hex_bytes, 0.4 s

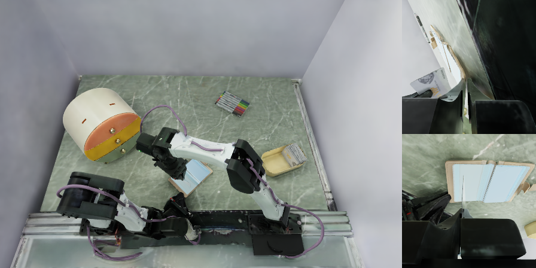R -44 870 340, 5 100 6, 62 -8 78, 1. L -38 938 284, 54 54 65, -37 84 -40, 3. Camera 948, 3 85 52, 100 -4 0

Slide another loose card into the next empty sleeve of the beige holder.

7FA90283D7417F87FBFFF800800800800800800FFF
